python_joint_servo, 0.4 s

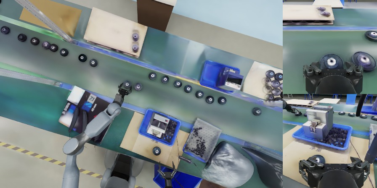R joints -117 72 69 135 25 -29 -31, 301 -326 97, 78 23 -58, 27 -96 -1, 103. L joints -4 -65 48 -51 -87 20 -26, 819 193 13, 77 -2 -64, -3 -100 1, 84. Camera 725 27 1082, 5 1 -100, 30 -95 0
right.servo_j([-2.038, 1.249, 1.211, 2.365, 0.438, -0.511, -0.539])
right.gripper.move(0.103)
left.servo_j([-0.063, -1.140, 0.837, -0.886, -1.523, 0.351, -0.446])
left.gripper.move(0.084)

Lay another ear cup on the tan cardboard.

left.servo_j([-0.062, -1.139, 0.837, -0.884, -1.525, 0.349, -0.441])
left.gripper.move(0.033)
